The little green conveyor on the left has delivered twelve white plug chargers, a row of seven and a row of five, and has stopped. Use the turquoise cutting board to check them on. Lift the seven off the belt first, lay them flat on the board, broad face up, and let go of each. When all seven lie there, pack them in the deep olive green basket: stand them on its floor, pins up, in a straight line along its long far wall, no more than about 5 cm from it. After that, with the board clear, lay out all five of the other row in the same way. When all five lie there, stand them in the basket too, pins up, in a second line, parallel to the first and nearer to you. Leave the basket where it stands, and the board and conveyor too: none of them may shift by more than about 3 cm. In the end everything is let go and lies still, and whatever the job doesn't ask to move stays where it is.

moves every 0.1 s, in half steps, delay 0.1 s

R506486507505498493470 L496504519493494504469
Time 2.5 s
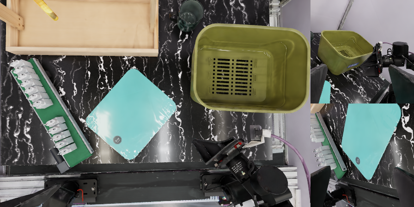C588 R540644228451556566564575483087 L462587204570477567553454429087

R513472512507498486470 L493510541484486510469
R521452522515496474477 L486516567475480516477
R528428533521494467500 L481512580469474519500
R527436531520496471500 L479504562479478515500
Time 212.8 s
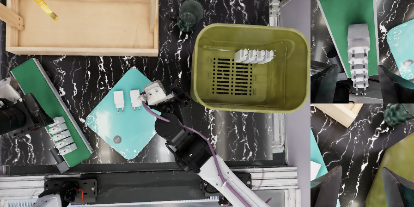C588 R513655270485541590582454534056 L415653235504600509592493539056

R449558485522526553500
R454550486522526554500
R460544486520524553500
R467540489519524549500
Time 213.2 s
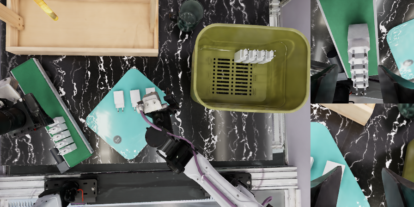C588 R507664266486534593591467525056 L415653235504600509592493539056

R475532491516522546500
R480528492513520542500
R484526491512516536500
R489522494510514528500
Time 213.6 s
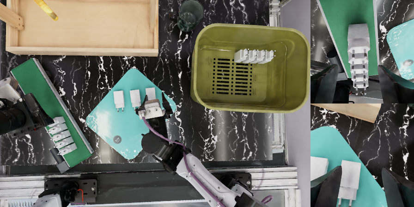C588 R504668263488527596597481517056 L415653235504600509592493539056

R491524496508512525500
R493524495507510521500
R492528493505510521500
R494532491504510520500
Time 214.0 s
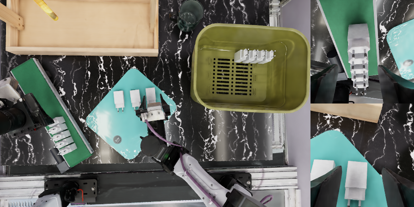C588 R503669262489524597598488514056 L415653235504600509592493539056

R494534489504510518500
R496528493503508514500
R499524496503506512500
R502520500502506508500
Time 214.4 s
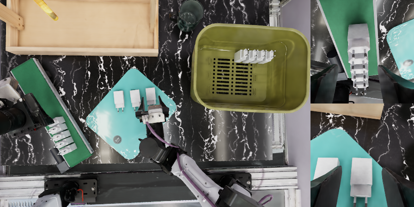C588 R502670261490523597599493512056 L415653235504600509592493539056

R502520500502506508500
R502520500503506505500
R502520500503504505500
R502518500
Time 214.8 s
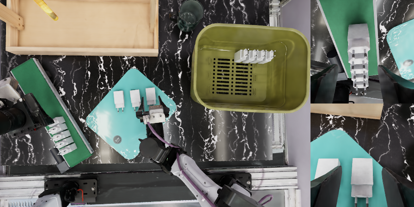C588 R502672261491522597599494510056 L415653235504600509592493539056

R500508500
R496496501
R496494501
hold
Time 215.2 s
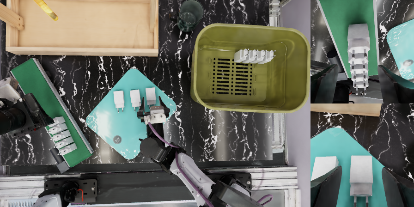C588 R502673261491521597599496509056 L415653235504600509592493539056

hold
hold
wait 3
R500522500495500497495
R500538502493502497495
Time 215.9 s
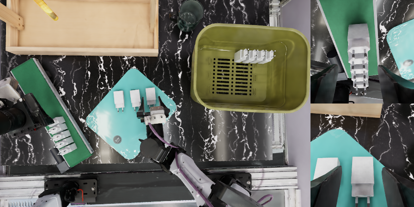C588 R502673261491521597599497509055 L415653235504600509592493539056

R500548502493502497495
R498544502494502499500
R495528505
R492508508
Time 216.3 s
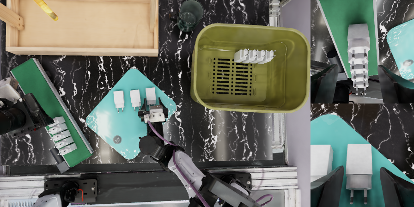C588 R503682260493526596599492509051 L415653235504600509592493539056

R490500508502500508500
R488498511502500508500
R488502509502500508500
R488506509501500506500
